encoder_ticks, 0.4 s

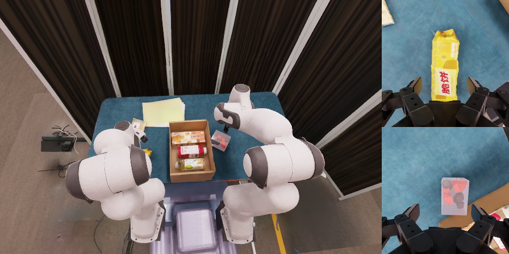R joints -2 -9 7 -143 1 134 78, 451 -213 205, 0 0 -100, -88 48 -1, 85. L joints 19 -17 -4 -172 -3 156 10, 297 335 97, 0 -1 -100, -60 -80 0, 76. Camera -196 33 1198, 54 -1 -84, 1 -100 2
2028,1940,2123,416,2063,3573,2932,85,2264,1856,2006,86,2013,3818,2162,76

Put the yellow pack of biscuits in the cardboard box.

2030,1939,2123,415,2062,3573,2934,85,2267,1970,2007,88,2021,3929,2166,76
